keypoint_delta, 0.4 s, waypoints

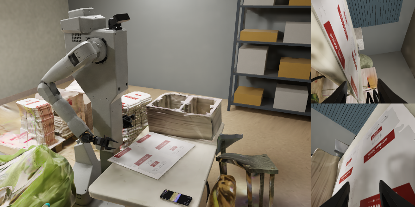R -264 915 1684, 96 15 -23, -25 82 -51, 39. L -192 922 2050, 65 -3 -76, -13 -99 -8, 39. Camera 997, 0 34 94, 100 0 0

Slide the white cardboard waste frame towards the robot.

R489505509500495497498505496 L493514501508504503501514503
